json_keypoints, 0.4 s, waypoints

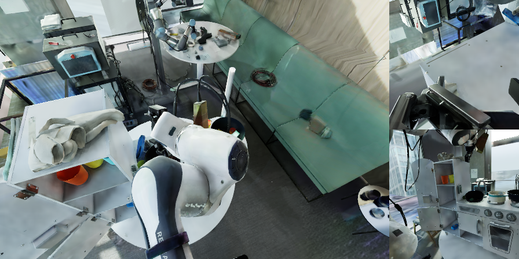R 655 6 818, 76 41 -50, -59 12 -80, 83. Camera 298 -18 1284, 53 -19 -82, -33 -94 0
{"arm": {"points": [563.4, -43.4, 878.8, 684.9, 0.1, 859.3, 624.1, 12.1, 777.5]}}

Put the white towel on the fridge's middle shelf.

{"arm": {"points": [558.8, 6.3, 896.6, 676.2, 63.9, 910.4, 639.1, 63.3, 809.4]}}
